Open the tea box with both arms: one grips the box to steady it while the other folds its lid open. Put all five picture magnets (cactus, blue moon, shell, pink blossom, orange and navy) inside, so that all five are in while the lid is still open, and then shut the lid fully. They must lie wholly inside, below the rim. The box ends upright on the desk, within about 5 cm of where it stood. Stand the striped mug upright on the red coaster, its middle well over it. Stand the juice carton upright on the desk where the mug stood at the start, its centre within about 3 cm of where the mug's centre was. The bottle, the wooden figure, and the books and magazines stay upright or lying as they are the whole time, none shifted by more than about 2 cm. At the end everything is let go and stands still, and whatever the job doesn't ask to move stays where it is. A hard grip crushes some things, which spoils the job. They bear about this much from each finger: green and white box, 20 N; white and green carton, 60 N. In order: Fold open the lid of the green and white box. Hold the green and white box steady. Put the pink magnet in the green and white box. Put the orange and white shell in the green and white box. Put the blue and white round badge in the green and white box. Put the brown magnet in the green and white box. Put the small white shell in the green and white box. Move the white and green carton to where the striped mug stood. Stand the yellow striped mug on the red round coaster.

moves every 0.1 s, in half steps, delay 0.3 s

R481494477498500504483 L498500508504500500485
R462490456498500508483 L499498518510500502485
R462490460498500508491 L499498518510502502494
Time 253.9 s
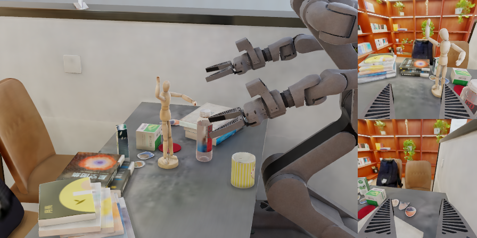C523 R528667758407535505505499600119e688618729 L524670626408538502503501600119e686613619

R462490460500500506500 L499498516508502502500
R456490450502498506500 L499498516510502502500
R452486444502496508500 L497498518510502502500e498502490
R466488463502498506500 L496498510506500500500e497502486
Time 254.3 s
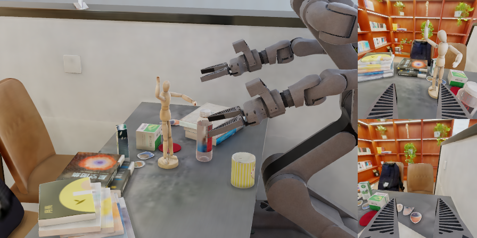C523 R522666751405531505506501600100e686622729 L524670629407538505504496600103e686613620

R466490463504496506500 L497498514508500500500
R460492450508492506500 L497498522512502501500
R453490442510490506500 L495496526512502501500
R466490461506492504500 L497498518508502500500
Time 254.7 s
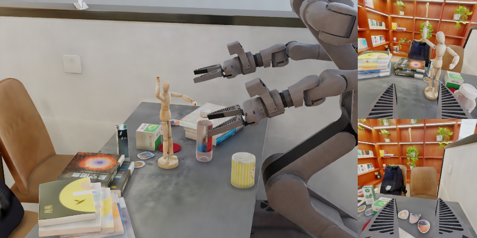C523 R515664741404527504504500600100e682629729 L524670631407537507504491599103e686614619

R466490461508490502500 L497498518510502500500
R462492446512486501500 L495496522512502501500
R455490438514484503500 L495496524512502501500
R468492457510490504500 L497500516508502500500e496504490
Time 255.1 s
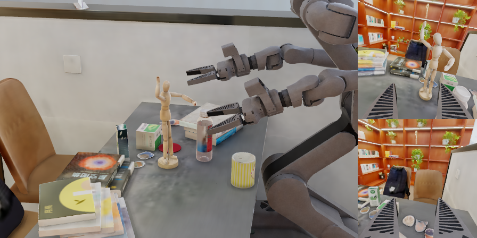C523 R508663732403525499498495600100e676636731 L523670635407536511506484599103e685615619

R468492457510488502500 L495500520508502500500e493508488
R462494446512482499500 L493502526510502500500
R455490438514480501500 L493502528514502497500
R468490459510488502500 L495502518510502498500
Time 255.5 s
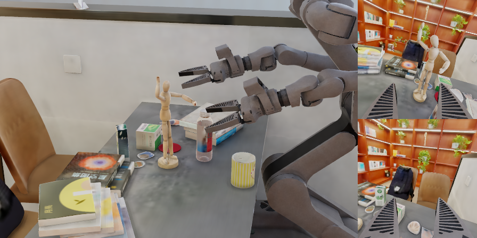C523 R501662722403524493489487599100e669645734 L522669639407535515507477597103e685616619

R468492457510484500500 L493498520508502500500
R464494446512478497500 L491496528512502499500
R459490442514478499500 L491498532514502499500
R457488440514476497500 L486500537512502497500
